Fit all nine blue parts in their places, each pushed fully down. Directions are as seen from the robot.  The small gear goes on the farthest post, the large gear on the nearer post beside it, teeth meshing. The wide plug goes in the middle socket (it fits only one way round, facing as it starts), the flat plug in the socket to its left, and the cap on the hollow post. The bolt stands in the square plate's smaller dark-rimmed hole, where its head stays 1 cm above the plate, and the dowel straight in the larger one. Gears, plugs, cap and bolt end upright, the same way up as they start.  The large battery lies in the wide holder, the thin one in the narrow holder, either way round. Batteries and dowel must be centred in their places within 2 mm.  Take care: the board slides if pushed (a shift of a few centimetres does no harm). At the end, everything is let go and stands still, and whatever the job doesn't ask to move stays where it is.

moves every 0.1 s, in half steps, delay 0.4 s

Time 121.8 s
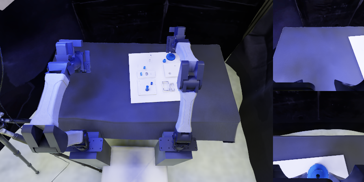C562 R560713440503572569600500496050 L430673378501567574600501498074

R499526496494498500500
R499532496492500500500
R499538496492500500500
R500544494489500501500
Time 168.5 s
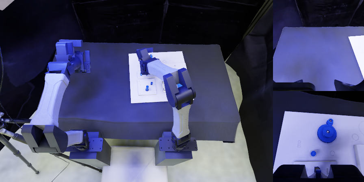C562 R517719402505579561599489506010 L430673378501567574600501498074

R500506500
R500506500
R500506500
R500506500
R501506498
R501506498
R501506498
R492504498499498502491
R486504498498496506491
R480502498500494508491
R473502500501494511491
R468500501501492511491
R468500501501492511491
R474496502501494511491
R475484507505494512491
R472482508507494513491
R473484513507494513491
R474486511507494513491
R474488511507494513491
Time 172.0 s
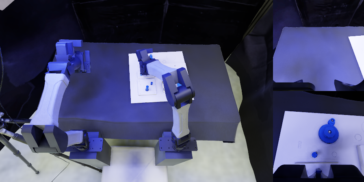C562 R516721402504579562599490506009 L430673378501567574600501498074

R506522481495502511491
R506520481493502508491
R505518483492502506491
R506518481492500504491
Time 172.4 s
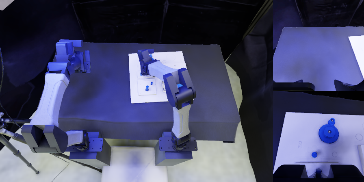C562 R516721402501578563600494506009 L430673378501567574600501498074

R506518481492500504491
R506518481491500503491
R506518481491502501491
R506518481491502501491
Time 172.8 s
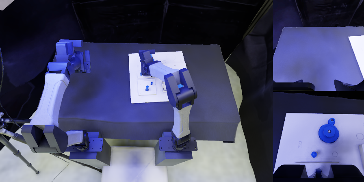C562 R517722402499577563600497505009 L430673378501567574600501498074

R505518483491502501491
R503502490496500501515
R500486500500500500515
R499448502504500501515
R510414501507504498500
R534376492508504496526
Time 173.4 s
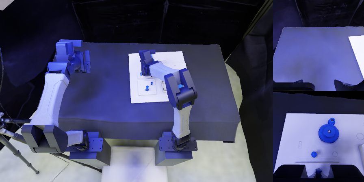C562 R517722402498577564600498506009 L430673378501567574600501498074

R555338486509504499528
R557356484509504497517
R577396474502504492500
R612460457486506483500
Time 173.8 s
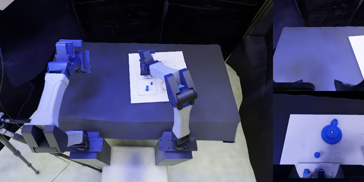C562 R515720402494577563600501507031 L430673378501567574600501498074

R633504443474506477500
R641514431470506476500
R637510423470504476500
R627506420472502477500
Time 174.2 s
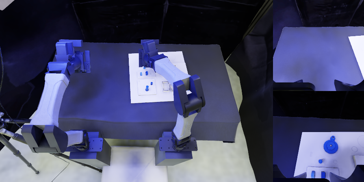C562 R515699404487569571599508510053 L430673378501567574600501498074

R627502422471500478500
R628506418469500478500
R624506417469500478500
R624508413469500478500
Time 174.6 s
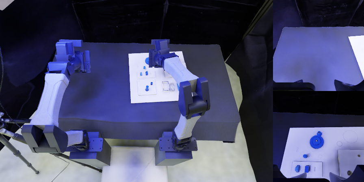C562 R530700402490574566600506508053 L430673378501567574600501498074

R620506412469498480500
R616504410469498480500
R613514407471500480500
R605516405474500483500
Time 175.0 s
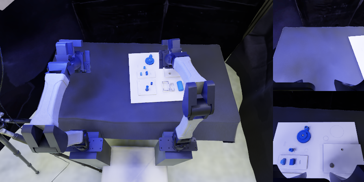C562 R545700398492578562600504507053 L430673378501567574600501498074

R586516412478498485500
R562526415479498485500
R541532421481498486500
R533532429483500486500
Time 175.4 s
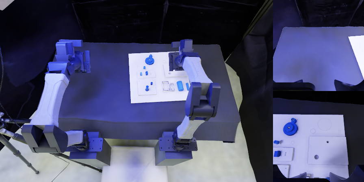C562 R559701394494582556600501508053 L430673378501567574600501498074

R533524447485502487500
R537514463489504488500
R537510470489504488500
R536512465487504488500
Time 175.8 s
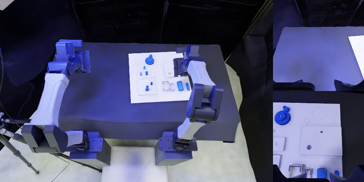C562 R564707386494586551600501510053 L430673378501567574600501498074

R535518463483504486500
R533524460481506488500
R534530458479506487500
R534534458478506489500
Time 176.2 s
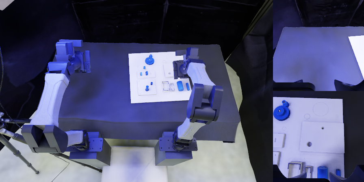C562 R564709385493586550599502511053 L430673378501567574600501498074

R533528460481506488500
R533522460483506488500
R533516460483506486500
R533516460483506486500
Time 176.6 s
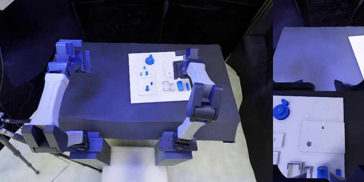C562 R564710385493587549599502511053 L430673378501567574600501498074

R533516460483506488500
R533516460483506488500
R531514461483506488500
R524514463485504489500
R516512467486502491500
R510508476489502495500
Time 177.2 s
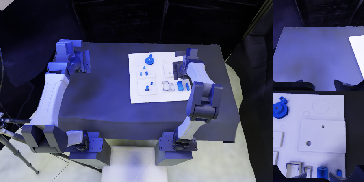C562 R565711385493587548599502511053 L430673378501567574600501498074

R506500487495502496500
R503498497
R501496503
R499496504
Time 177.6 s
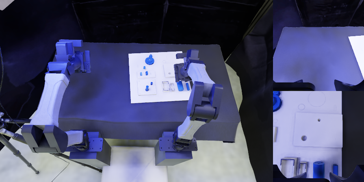C562 R567713381497590543600499510053 L430673378501567574600501498074

R498496506
R498496506
R498496506
R498496506
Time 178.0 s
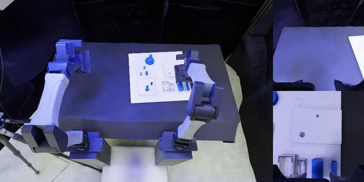C562 R568714379499591541600497509053 L430673378501567574600501498074

R499496504
R499496504
R499496504
R499496504
R499496504
R499496504
R499496504
R499508502499500502500
R498518499495500503500
R500518500
R501526498493500502500
R499532497491500501500
R499536496489500503500
R499536496489500503500
R499534496489500503500
R499532496491500501500
R501526498493500502500
R500522500
R500520500
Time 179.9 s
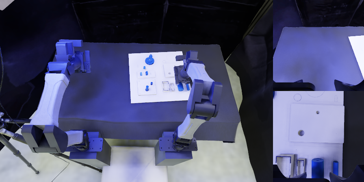C562 R568717379498593538600498509053 L430673378501567574600501498074

R500518500
R500516500
R500516500
R500514500
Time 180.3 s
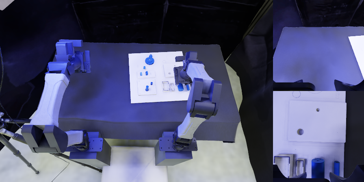C562 R568718379498593536600499509053 L430673378501567574600501498074

R499508502
hold
hold
hold
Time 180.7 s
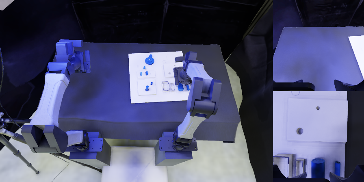C562 R568720378498594534600499509053 L430673378501567574600501498074

hold
hold
R498500499500500500460
R498502499500500500460
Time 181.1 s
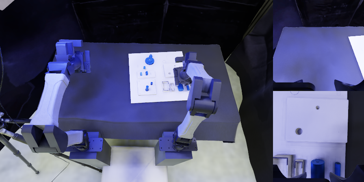C562 R568720379498594534600499509053 L430673378501567574600501498074

R498500499500500500460
R499500497500500500472
R499500497500500500472
R501500498500500500472
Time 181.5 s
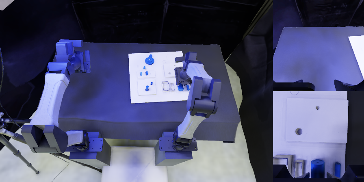C562 R568720379498594534600499509034 L430673378501567574600501498074

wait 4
R499476502503500499490
R499452504507500498490
R497418503511500499490
R492384504513500498490
R464380508513502498490
R439392508511504499490
R438428497
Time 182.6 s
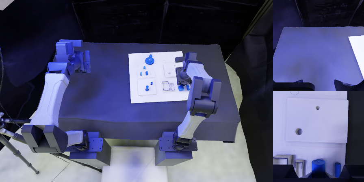C562 R568720378498594534600499509028 L430673378501567574600501498074

R430468489494504500490
R441488488490508499490
R445492493490510497490
R453500498490508497490
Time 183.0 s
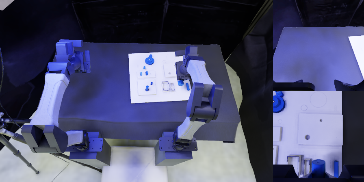C562 R563707381497591541600500509028 L430673378501567574600501498074

R465506499491508495490
R475506501494508494490
R479502502495508494490
R482498503495506494490
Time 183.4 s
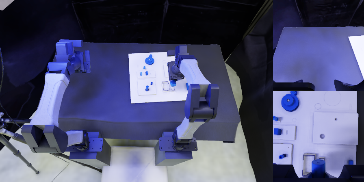C562 R552708379495593537600502509028 L430673378501567574600501498074

R488498505495506494490
R492498506498504493490
R494498506500502494490
R491498508502502494490
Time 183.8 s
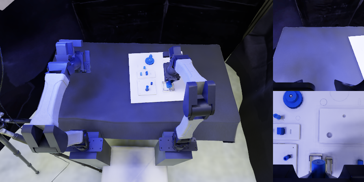C562 R548711379495594534600502507028 L430673378501567574600501498074

R491502508502502494490
R495502509502502494490
R498500508502502494490
R500500508502502494490
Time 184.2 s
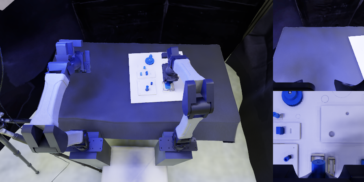C562 R546712378496595532600502506028 L430673378501567574600501498074

R500498506502502494490
R500498506502502494490
R500498506502500494490
R498498506
